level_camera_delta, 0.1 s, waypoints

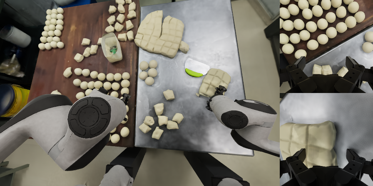R 318 733 132, 21 88 42, -41 47 -78, 85. L -176 497 40, -18 98 11, 53 0 85, 85. Camera 763, -17 96 22, 98 17 0

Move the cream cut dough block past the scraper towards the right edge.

R506506517500502498500 L500500500499500499501
